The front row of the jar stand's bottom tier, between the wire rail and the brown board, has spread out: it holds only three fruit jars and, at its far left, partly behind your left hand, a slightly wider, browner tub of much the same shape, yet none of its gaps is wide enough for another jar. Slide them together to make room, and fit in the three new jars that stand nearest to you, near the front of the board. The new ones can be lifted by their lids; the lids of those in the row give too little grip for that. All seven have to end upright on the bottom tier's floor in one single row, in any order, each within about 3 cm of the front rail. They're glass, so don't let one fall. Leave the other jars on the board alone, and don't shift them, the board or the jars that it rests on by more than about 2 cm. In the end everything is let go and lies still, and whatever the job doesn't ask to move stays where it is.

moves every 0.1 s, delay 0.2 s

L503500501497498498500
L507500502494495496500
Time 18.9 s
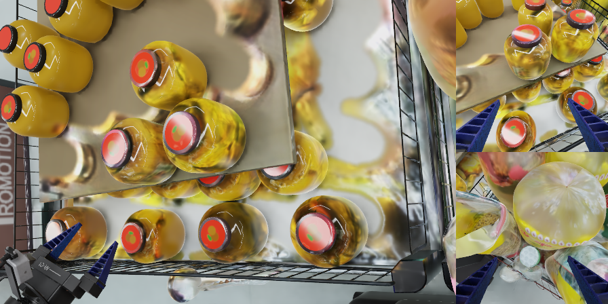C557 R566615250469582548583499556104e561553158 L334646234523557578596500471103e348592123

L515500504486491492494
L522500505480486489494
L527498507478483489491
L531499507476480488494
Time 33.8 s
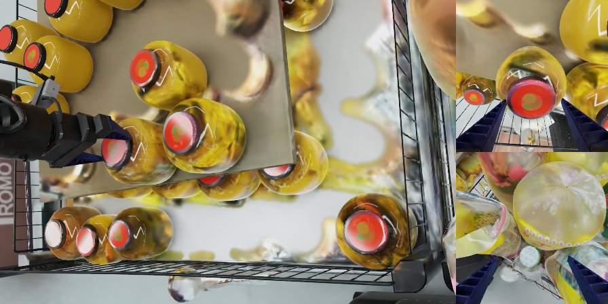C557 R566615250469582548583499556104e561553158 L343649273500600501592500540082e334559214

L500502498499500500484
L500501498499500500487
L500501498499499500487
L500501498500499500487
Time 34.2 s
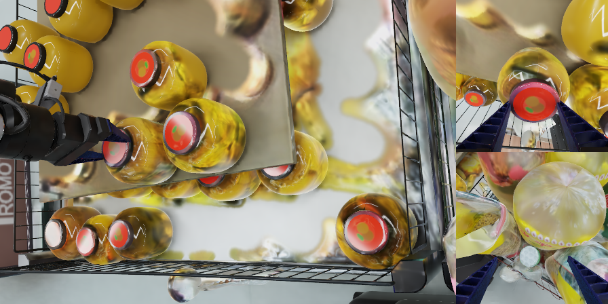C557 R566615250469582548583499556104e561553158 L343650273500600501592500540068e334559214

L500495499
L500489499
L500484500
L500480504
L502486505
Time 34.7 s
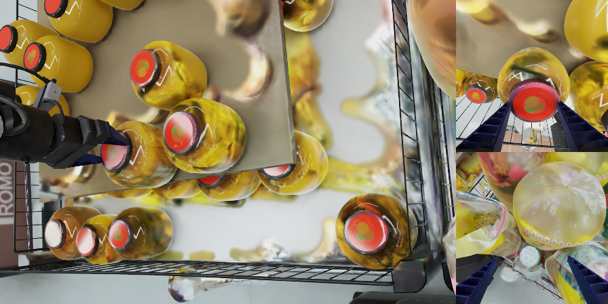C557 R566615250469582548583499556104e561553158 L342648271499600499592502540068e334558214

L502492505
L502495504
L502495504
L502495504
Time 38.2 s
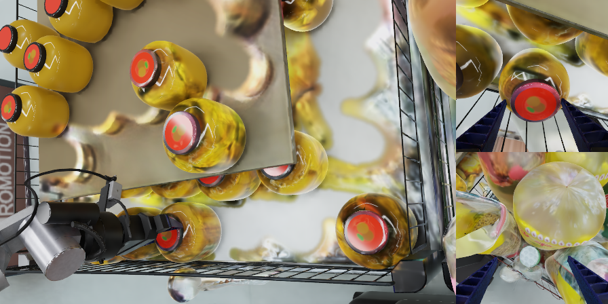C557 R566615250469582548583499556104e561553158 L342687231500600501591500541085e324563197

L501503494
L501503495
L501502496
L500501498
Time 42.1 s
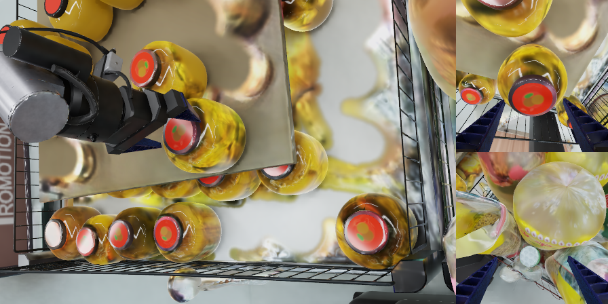C557 R566615250469582548583499556104e561553158 L382648277500600500591500540087e347557228

L499502501501500501471
L499500500500500500484
L499500500500501500486
L500500500500500500486
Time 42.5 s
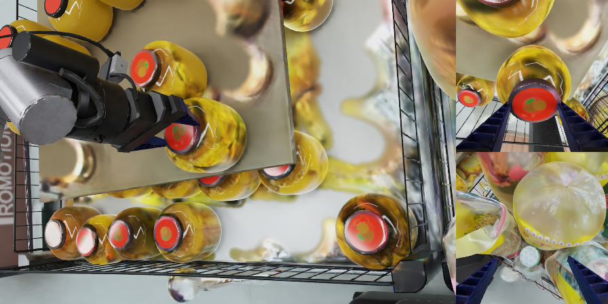C557 R566615250469582548583499556104e561553158 L382650277500600500592500540069e347558228

L500500500500500500486
L500494500
L500488500
L501483501
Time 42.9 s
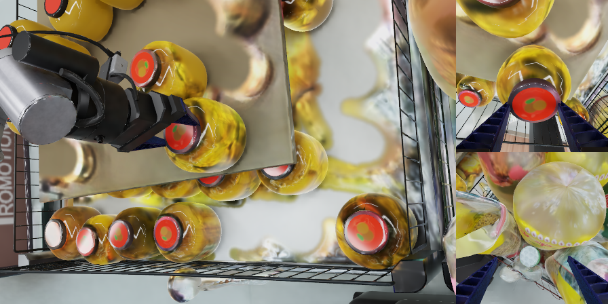C557 R566615250469582548583499556104e561553158 L381650277500600500592500540069e347558228

L503480503
L504486503
L504492503
L504495502
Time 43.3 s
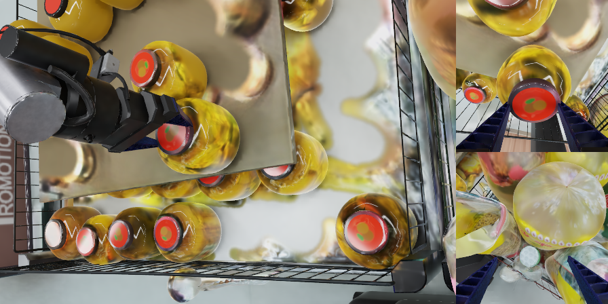C557 R566615250469582548583499556104e561553158 L381645276499600499592501540069e347556227

L504495502
L504495502
L504495502
L502496502
L501498501
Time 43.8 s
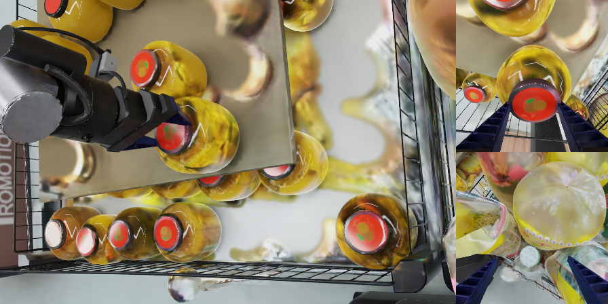C557 R566615250469582548583499556104e561553158 L381645277500600500592500540069e347556227

hold
hold
L500499493
L500499485
L500500468
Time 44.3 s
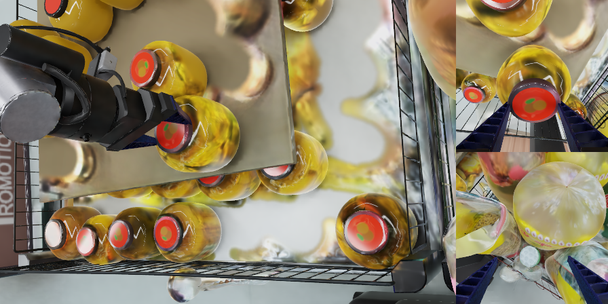C557 R566615250469582548583499556104e561553158 L382644276500600500591500540069e345555225

L499500455
L497501444
L497501441
L496502440
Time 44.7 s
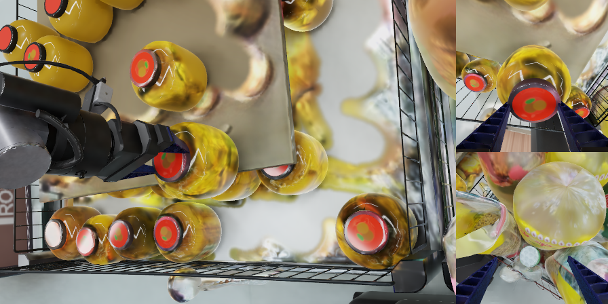C557 R566615250469582548583499556104e561553158 L381643259501600500591499542069e338552216

L495504441
L496513453
L497522464
L498535479
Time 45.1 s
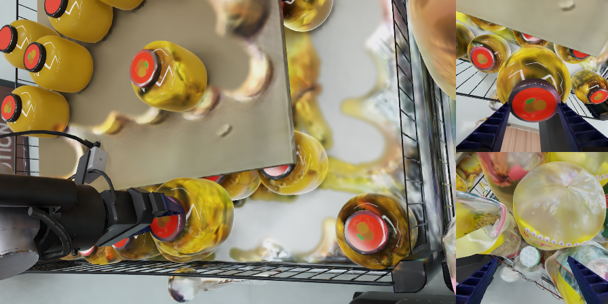C557 R566615250469582548583499556104e561553158 L379645237501600500591499541069e330551204

L498545487
L499549493
L499550494
L498550496
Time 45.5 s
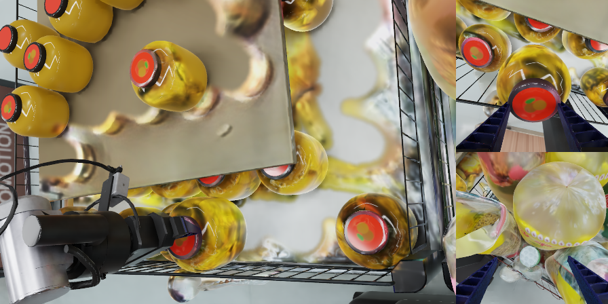C557 R566615250469582548583499556104e561553158 L379661232501600501591499540069e330556205

L498550496
L498543495e510520522
L499536495e509518518
L498526497
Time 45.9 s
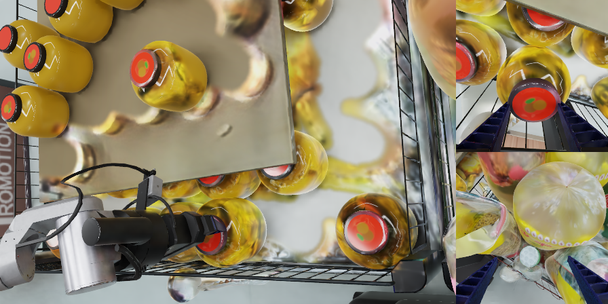C557 R566615250469582548583499556104e561553158 L379680231501600500591499541069e332564213

L499519498
L499511497499501501518
L500505497500501500518
L499503497500501500513
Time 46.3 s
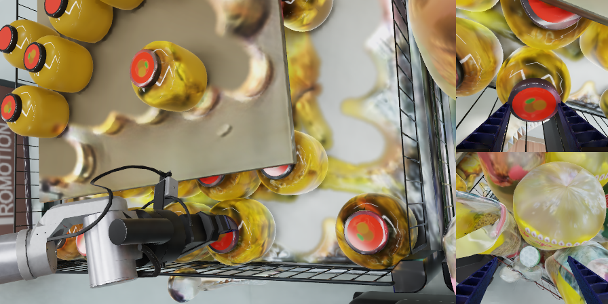C557 R566615250469582548583499556104e561553158 L378687231500600500591500541073e334568217

L499503496
L499503495
L499503495
L499503496
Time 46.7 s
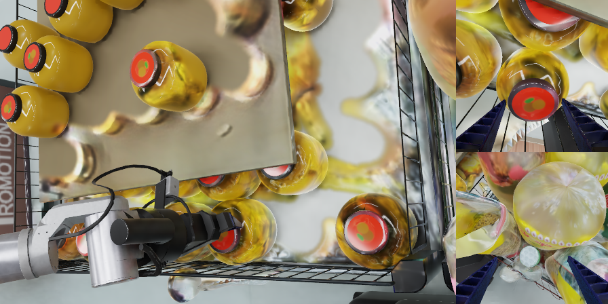C557 R566615250469582548583499556104e561553158 L378687232500600501591500541085e335569218

L500502497
hold
hold
hold
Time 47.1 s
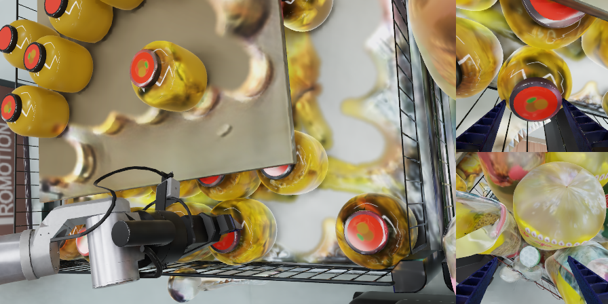C557 R566615250469582548583499556104e561553158 L378688231500600500592500540085e334569217

L500493500
L500487500
L500470501
L500457501
L500445505
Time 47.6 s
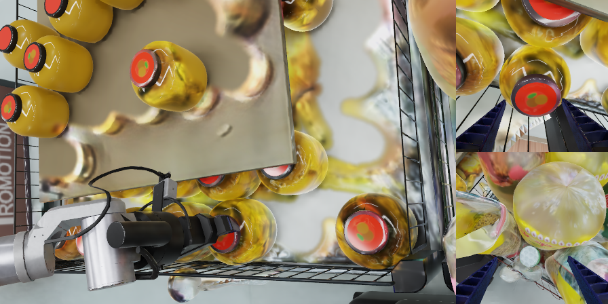C557 R566615250469582548583499556104e561553158 L378682230500600500592500539085e333565214

L499439506
L498437511
L498437512
L496446521
